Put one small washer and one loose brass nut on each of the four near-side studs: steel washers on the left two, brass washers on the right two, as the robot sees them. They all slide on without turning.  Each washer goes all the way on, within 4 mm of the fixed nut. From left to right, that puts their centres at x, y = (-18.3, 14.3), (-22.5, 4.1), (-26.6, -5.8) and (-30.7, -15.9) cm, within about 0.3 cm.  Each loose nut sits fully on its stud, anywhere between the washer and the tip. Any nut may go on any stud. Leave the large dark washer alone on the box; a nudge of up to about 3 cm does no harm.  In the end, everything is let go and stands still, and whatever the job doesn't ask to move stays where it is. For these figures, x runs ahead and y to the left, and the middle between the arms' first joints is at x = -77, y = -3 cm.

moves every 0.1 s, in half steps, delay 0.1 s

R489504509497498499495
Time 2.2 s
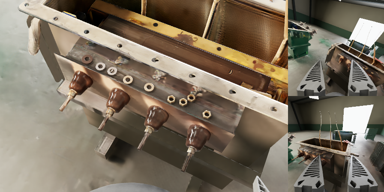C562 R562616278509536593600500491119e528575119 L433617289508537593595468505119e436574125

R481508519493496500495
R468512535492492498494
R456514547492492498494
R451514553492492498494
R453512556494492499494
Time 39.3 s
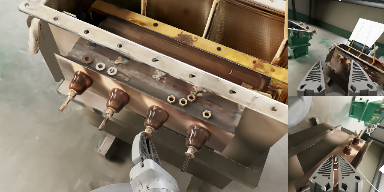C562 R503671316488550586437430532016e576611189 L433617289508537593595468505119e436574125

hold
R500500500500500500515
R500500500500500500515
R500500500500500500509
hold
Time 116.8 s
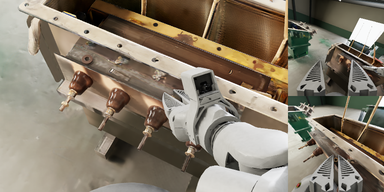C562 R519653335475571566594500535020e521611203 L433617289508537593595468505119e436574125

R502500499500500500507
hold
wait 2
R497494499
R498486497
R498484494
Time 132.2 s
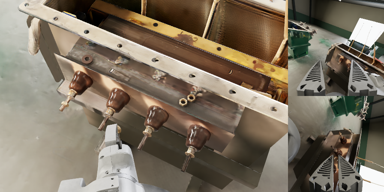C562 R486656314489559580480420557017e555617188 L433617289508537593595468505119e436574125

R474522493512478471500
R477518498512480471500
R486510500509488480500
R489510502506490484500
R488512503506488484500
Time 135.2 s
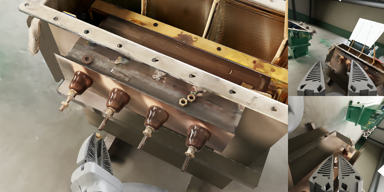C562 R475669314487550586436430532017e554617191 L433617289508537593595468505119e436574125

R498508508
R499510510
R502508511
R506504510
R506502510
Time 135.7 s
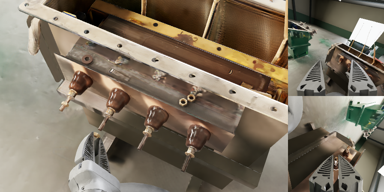C562 R474670316487550586436430532017e552617192 L433617289508537593595468505119e436574125

R505502508
R507502507
R507504507
R505504508
R508504509
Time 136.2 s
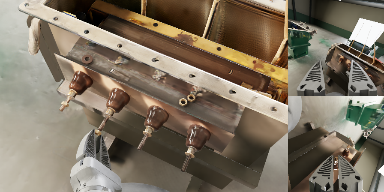C562 R475670317487550586437429532017e552617193 L433617289508537593595468505119e436574125

R509504511
R508504512
R505502508
R506502506
R505502504
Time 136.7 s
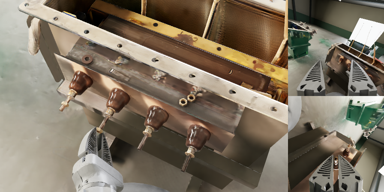C562 R476670319487550586437430532017e552617193 L433617289508537593595468505119e436574125

R505500504
R505500504
R505502504
R504502502
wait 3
R503500505
R506500510
R506500513
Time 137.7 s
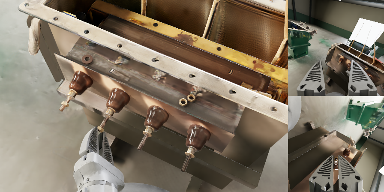C562 R476670320487550585437429532017e553617194 L433617289508537593595468505119e436574125

R506500513
R504500510
R504500510
R504500510
R503500508
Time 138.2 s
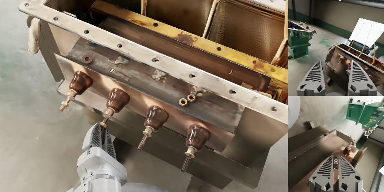C562 R478670322488550586437429533017e553617195 L433617289508537593595468505119e436574125

R502500503
hold
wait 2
R500500500500500500514
R500500500500500500510
hold
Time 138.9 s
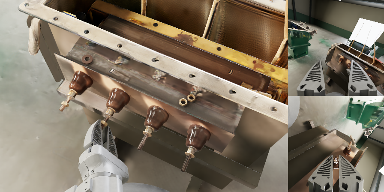C562 R478670323488550586437429532026e553616196 L433617289508537593595468505119e436574125

hold
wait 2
R505494492
R509484485
R511482481
R510482479
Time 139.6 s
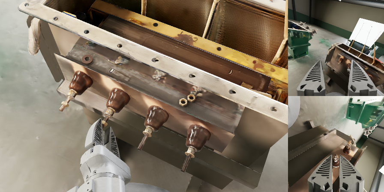C562 R480668322488550586437429533026e555616195 L433617289508537593595468505119e436574125

R512482478496500509500
R511480476491502520500
R516480480486504530500
R515478483485504536500
R522478486487506535500
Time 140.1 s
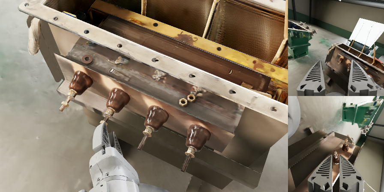C562 R483662317479554581453421540026e564615191 L433617289508537593595468505119e436574125

R524480485487506535500
R525482487490506537500
R527484490490506537500
R529490489490506537500
R526488488493506538500
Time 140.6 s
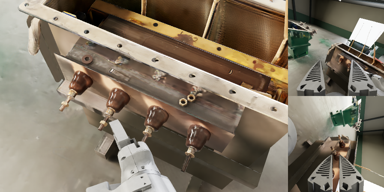C562 R489657316466553578482415549026e574612186 L433617289508537593595468505119e436574125

R525492487494508535500
R523494488494510535500
R521494489495512537500
R522496490497514535500
R525500491495516534500
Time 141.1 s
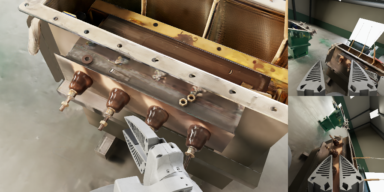C562 R497651317458541581519417552026e578609175 L433617289508537593595468505119e436574125

R526500493495520534500
R523500495494522532500
R521500496494522532500
R524498501493526530500
R524500501492528529500
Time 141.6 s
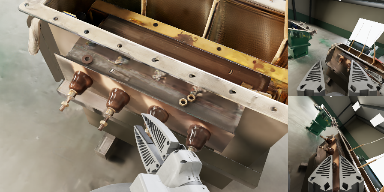C562 R504649317464532587552429548026e571609166 L433617289508537593595468505119e436574125

R527500504491530527500
R528498506488530526500
R529498508487530525500
R530496509487530525500
R528498511485530524500
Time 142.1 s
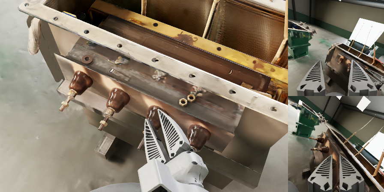C562 R511648320480534592577448536026e557612162 L433617289508537593595468505119e436574125

R529498512482530523500
R529498515482530523500
R528496518481530522500
R526496519481528522500e433508547
R526494522479528523500e433506559
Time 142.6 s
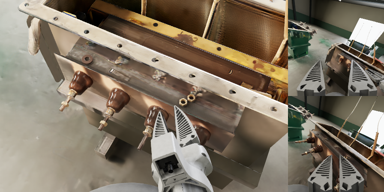C562 R518649323495548588593470521026e539614167 L433617289508537593595468505119e436574125

R527496523479526523500
R521494525481524522500
R511494517488514515500
R504498514489512512500
R508506512487512513500
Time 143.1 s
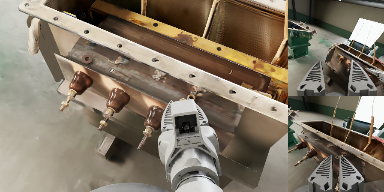C562 R524649328503560580599486507026e526614181 L433617289508537593595468505119e436574125

R504502514487512513500
R503502512490508511500
R500500507494504506500
R499502506494504506500
R500506507491506508500
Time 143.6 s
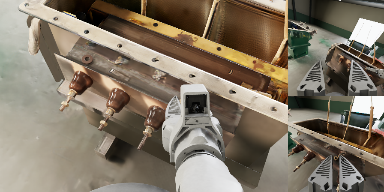C562 R526649330503566575600494501026e519611190 L433617289508537593595468505119e436574125

R499506510490508511500
R494504509490508511500
R489502505495504508500
R491500501
hold
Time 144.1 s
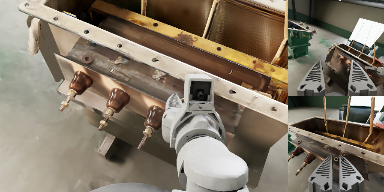C562 R525650332502570571600500496026e509605196 L433617289508537593595468505119e436574125

hold
R503502498
R503502498
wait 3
R501508502499504498500e493496500
R502520503499510498500e479486497
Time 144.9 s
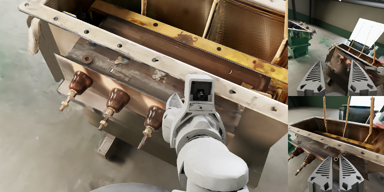C562 R527650332505570571600499495026e508605196 L433617289508537593595468505119e436574125

R495524503499512503500e474482493
R492516498499506503500e485490495
R492506498
R494504499
R494502499
